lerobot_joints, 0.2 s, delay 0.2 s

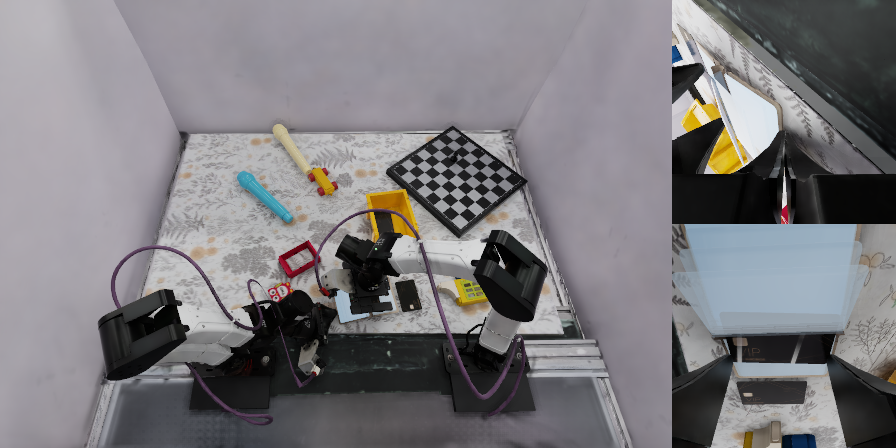R joints 59 100 62 -44 -6 -39, 160 -44 32, -1 17 -99, 99 16 2, 85. L joints -65 65 4 17 13 102, 111 63 11, 11 -73 -67, -9 66 -74, 0. Camera -195 54 953, 53 0 -85, -1 -100 -1
{"right_j1.pos": 59.4, "right_j2.pos": 100.2, "right_j3.pos": 62.5, "right_j4.pos": -44.1, "right_j5.pos": -5.9, "right_j6.pos": -39.2, "right_grip.pos": 92, "left_j1.pos": -64.5, "left_j2.pos": 64.5, "left_j3.pos": 4.2, "left_j4.pos": 17.0, "left_j5.pos": 13.0, "left_j6.pos": 102.3, "left_grip.pos": 0}

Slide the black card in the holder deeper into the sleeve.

{"right_j1.pos": 60.0, "right_j2.pos": 101.8, "right_j3.pos": 63.1, "right_j4.pos": -45.7, "right_j5.pos": -5.5, "right_j6.pos": -38.6, "right_grip.pos": 86, "left_j1.pos": -64.4, "left_j2.pos": 64.8, "left_j3.pos": 4.3, "left_j4.pos": 16.7, "left_j5.pos": 13.2, "left_j6.pos": 102.3, "left_grip.pos": 0}
